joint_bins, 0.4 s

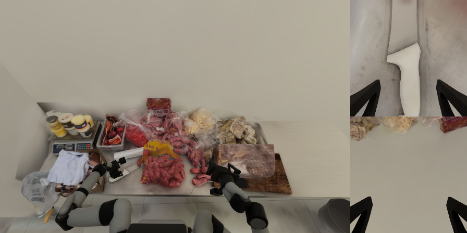R joints 37 65 127 -141 15 -50 -74, 280 -257 521, 93 1 -36, 11 94 31, 89. L joints -17 74 -25 -101 16 26 -53, 437 379 72, 19 -30 -94, -84 -54 0, 68. Camera -69 -68 1206, 69 3 -73, 2 -100 -2

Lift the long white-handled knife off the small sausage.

128 128 128 128 128 128 128 253 136 110 129 146 115 119 130 167
